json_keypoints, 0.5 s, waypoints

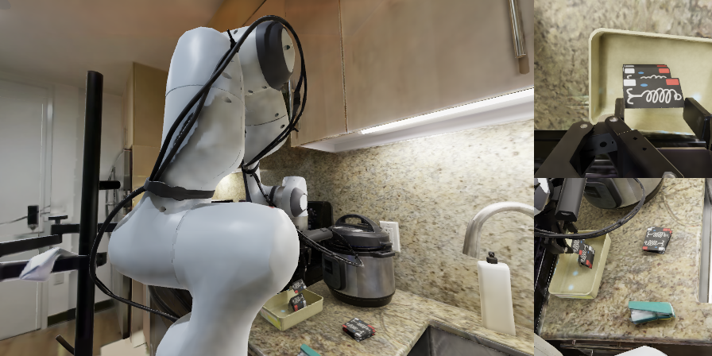R 409 259 102, 1 3 -100, -100 -8 -1, 55. Camera -100 -287 404, 59 80 6, 81 -59 -4
{"arm": {"points": [408.0, 255.8, 222.3, 446.5, 262.2, 102.7, 371.3, 256.5, 101.9]}}

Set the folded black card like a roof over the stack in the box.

{"arm": {"points": [417.7, 249.4, 208.6, 449.4, 265.7, 88.5, 377.6, 260.1, 90.4]}}
